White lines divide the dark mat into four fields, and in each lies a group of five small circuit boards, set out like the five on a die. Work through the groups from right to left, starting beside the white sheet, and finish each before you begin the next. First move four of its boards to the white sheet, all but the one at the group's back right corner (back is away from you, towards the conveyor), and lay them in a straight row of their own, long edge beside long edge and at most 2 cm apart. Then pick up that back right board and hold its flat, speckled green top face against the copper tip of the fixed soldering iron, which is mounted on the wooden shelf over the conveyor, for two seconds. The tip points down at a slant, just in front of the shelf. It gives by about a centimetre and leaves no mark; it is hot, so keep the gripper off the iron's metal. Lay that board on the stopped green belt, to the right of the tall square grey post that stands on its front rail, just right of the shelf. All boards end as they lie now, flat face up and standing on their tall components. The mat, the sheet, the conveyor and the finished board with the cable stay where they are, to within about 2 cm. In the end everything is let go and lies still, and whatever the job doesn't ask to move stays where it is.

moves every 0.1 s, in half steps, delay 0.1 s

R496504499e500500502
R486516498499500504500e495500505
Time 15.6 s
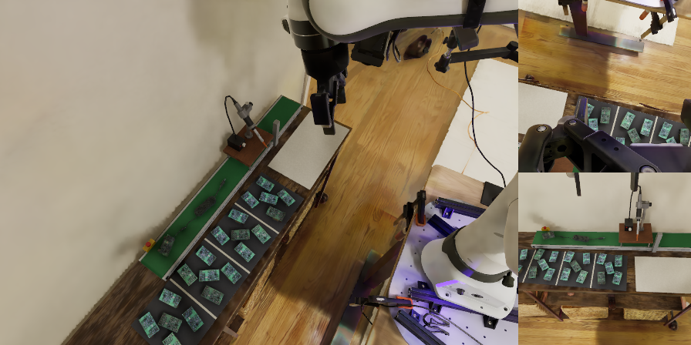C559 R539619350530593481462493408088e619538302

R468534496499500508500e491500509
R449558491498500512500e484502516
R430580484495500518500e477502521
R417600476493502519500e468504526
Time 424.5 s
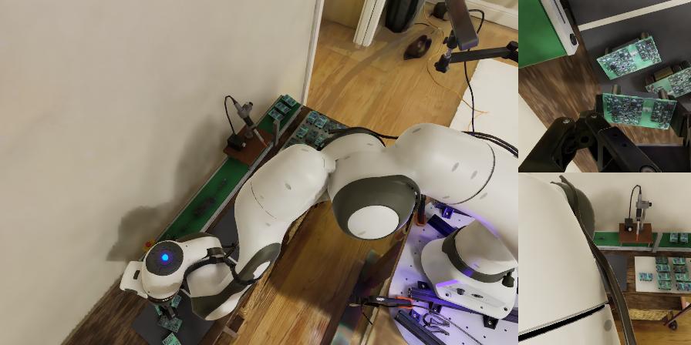C559 R431733282473596490557508418061e543609312

R542488546507518497490
R543490551506520499490
R548492561508522499490
R536492547506516499490
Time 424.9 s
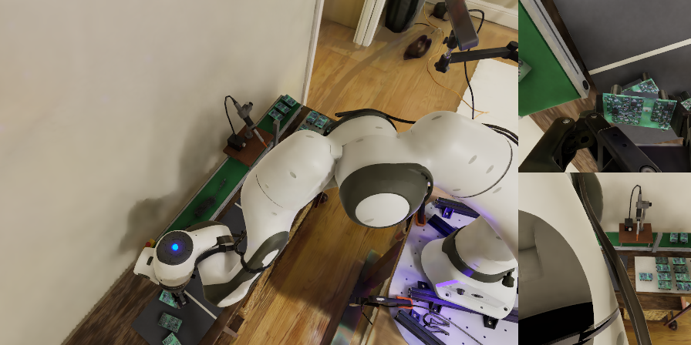C559 R439733291476597495549508413061e545602315

R537488550506518501490
R539486552504520501490
R544488561504522501490
R532488545504516501490
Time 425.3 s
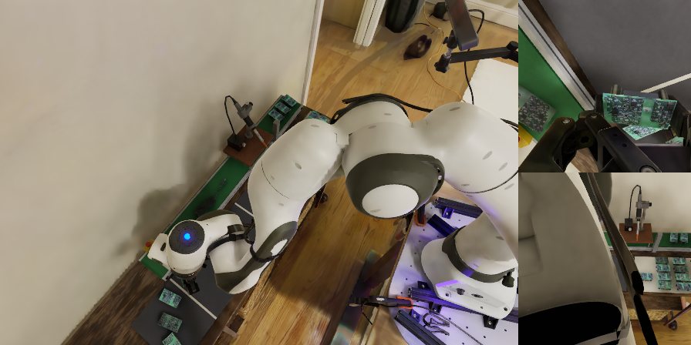C559 R447733301479598500540508409061e547596317

R534486545504516503490
R534486547504518503490
R541488556504520503490
R528488542501516504490
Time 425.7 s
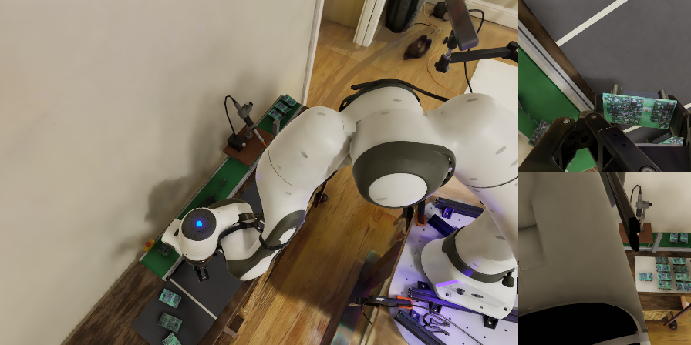C559 R455733310482598503532509405061e549591319

R528486544501516504490
R532486547501518506490
R537488556501520504490
R525488540501514506490
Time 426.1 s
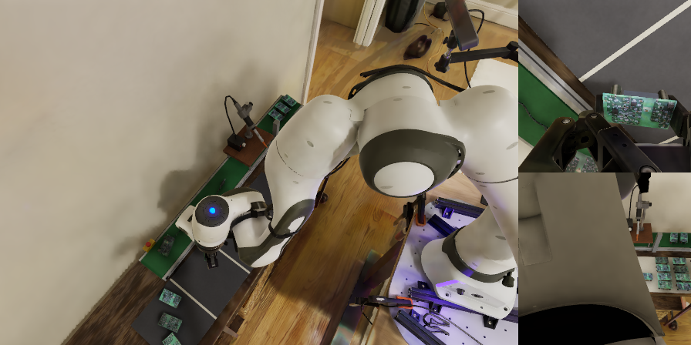C559 R462733319483598505522509403061e551587321

R526486542501516506490
R528486546501518506490
R535486555503520505490
R522486542501514504490
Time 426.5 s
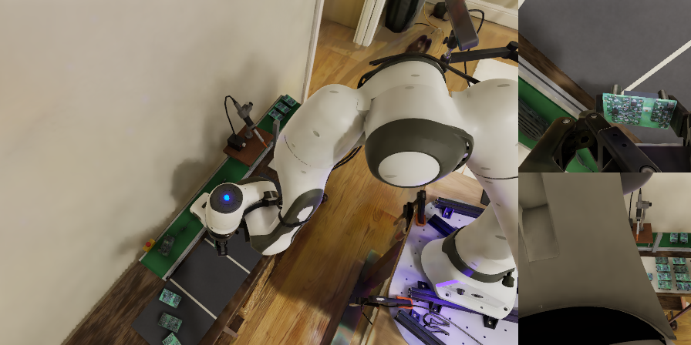C559 R470733328484598507512509401061e554584323

R522486544501514506490
R524486548501516506490
R530488557501520506490
R518488541501514506490
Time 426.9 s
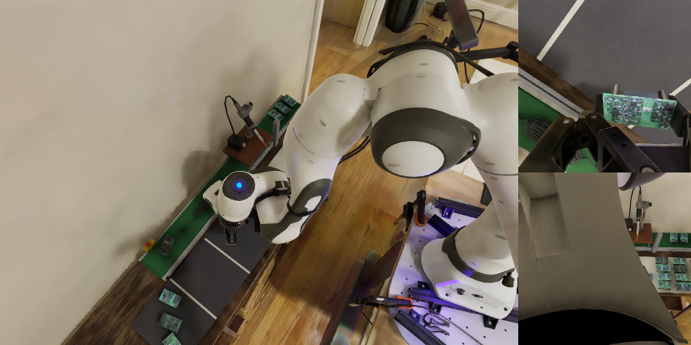C559 R479733338486599509502509400061e556581325

R520488543501516506490
R522486547501518506490
R528486557501520506490
R516486543501514508490
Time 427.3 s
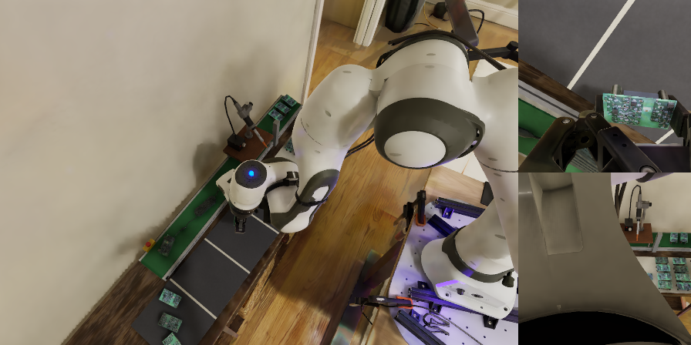C559 R485733346486599510494510401061e558579327

R518488545501516508490
R521488549501518508490
R526488558503520508490
R514488544503514507490
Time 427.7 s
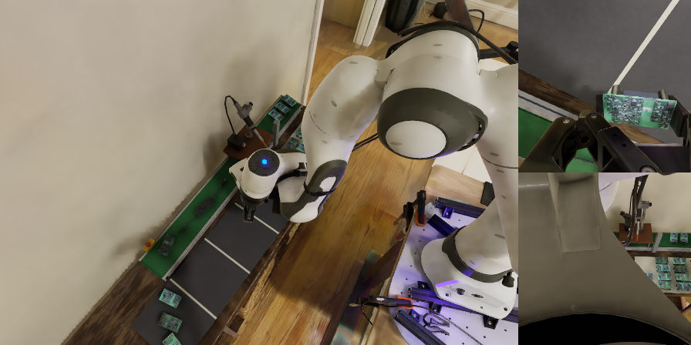C559 R493732355487598512484510402061e560577330

R516488547503516508490
R517488551501518508490
R524488560503520510490
R513488548503514508490
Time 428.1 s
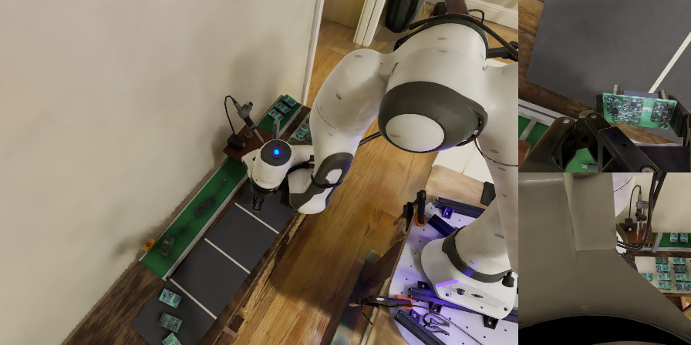C559 R501732364487598514473510404061e562576332

R515488551503514510490
R517488553503516510490
R524488562504520513490
R511488550505514511490
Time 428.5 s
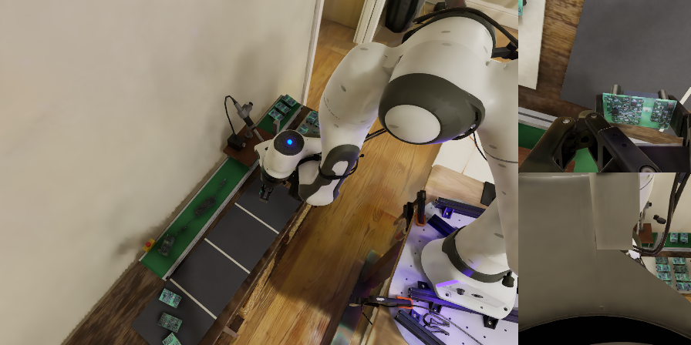C559 R507732372486598516466510407061e564576335

R513488552505514511490
R514490557504516513490
R521490566506518513490
R511490552507514511490
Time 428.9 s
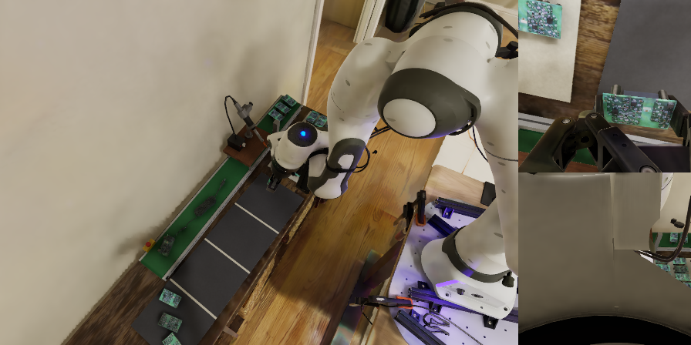C559 R515732381484597519457510410061e565576337

R512494556506512513490
R512498560508512513490
R516500573508514515490
R508504560508510513490
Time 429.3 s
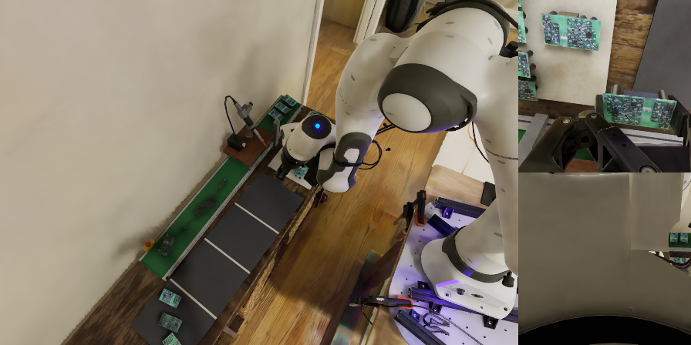C559 R522730389482596522449510415061e567576339

R507516562507506511490
R509524566507504509490
R510530572507502509490
R501544567505498507490
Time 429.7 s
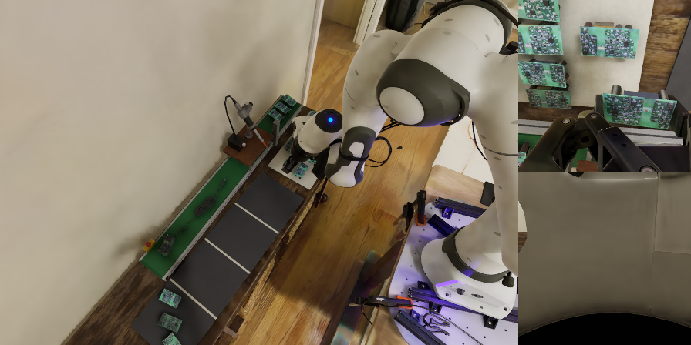C559 R529731397481595525442510419061e569577343

R486554557505494507490
R472558542505490505490
R458558526505488505490
R453556518505488505490
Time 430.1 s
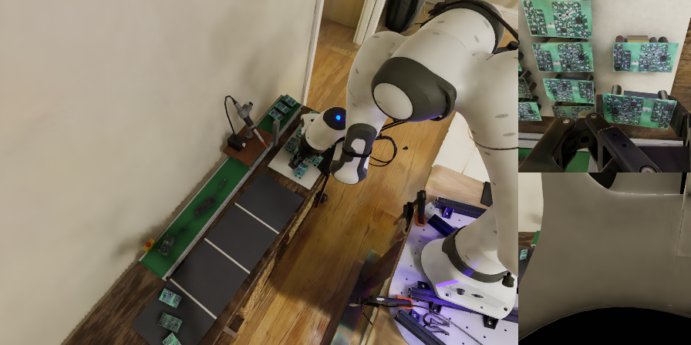C559 R535735403481595526439510421061e570582348

R451546515505488505490
R453538516505488505490
R453534516505490505490
R453528516505490505490
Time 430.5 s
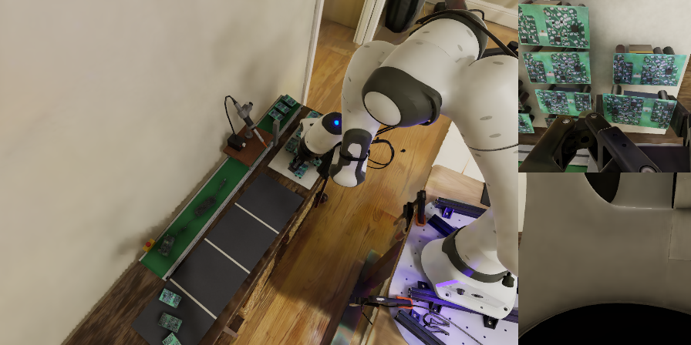C559 R535741403481595526440509420061e568586350

R456526514505490505490
R458528512505492505490
R462532509505492505490
R465534505505492505490
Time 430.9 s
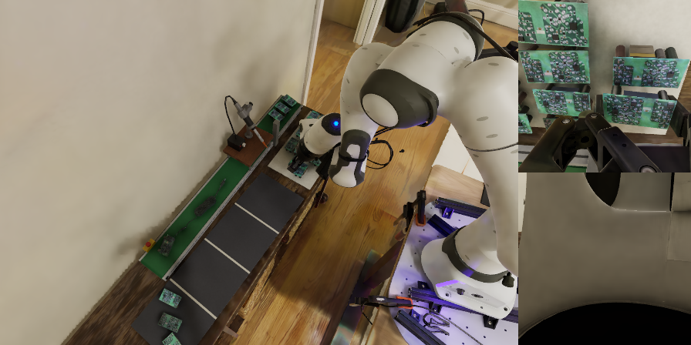C559 R534741404480594526441509420061e567588350

R465534505506490503490
R467534503504490501490
R469532504504490501490
R469532504504490501490
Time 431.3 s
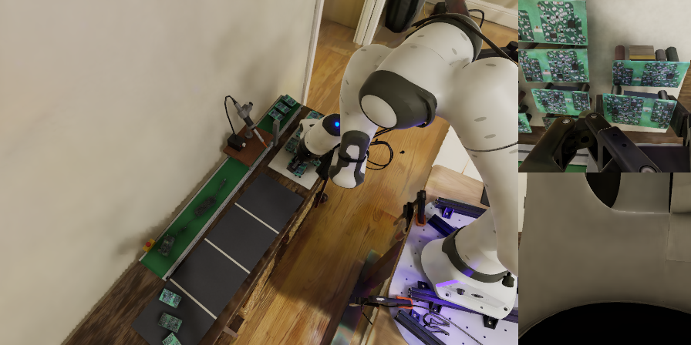C559 R534741404478594526440509420061e567588350

R469532504504490501490
R469532504504490501490
R471532502504492501490
R477526503504494501490
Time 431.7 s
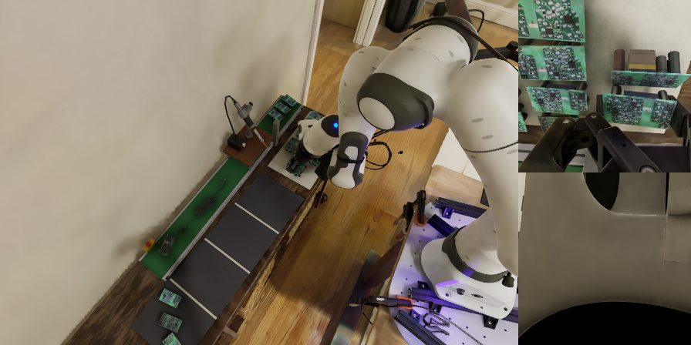C559 R532743404478594526442509419061e566590350

R482510510
R490494515
R498488514
R501488510
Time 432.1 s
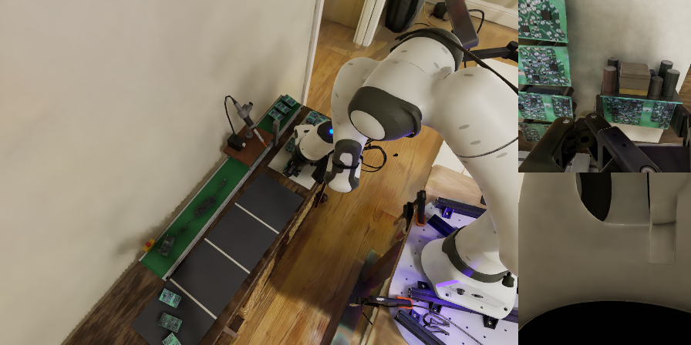C559 R530747403477594527444510418061e564595350

R503488507
R504490503
R502490500
R502490498
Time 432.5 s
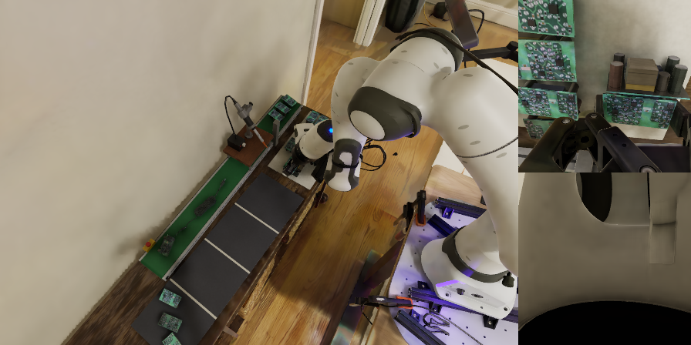C559 R530747405477593528444510418061e564595350

R500490498
R500490498
R500492498
R503494496
R505496495
